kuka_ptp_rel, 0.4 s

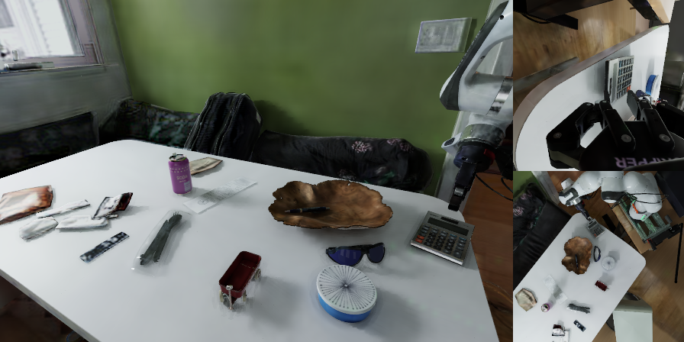R joints -17 37 -24 -119 48 103 -83, 375 -164 60, -9 75 -65, -8 65 76, 33. Camera 253 569 431, 71 -57 -43, -64 -77 -3

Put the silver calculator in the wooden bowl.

PTP_REL {A1 0.43, A2 0.84, A3 0.81, A4 -0.69, A5 1.12, A6 1.54, A7 -0.42}
GRIP(32.0)
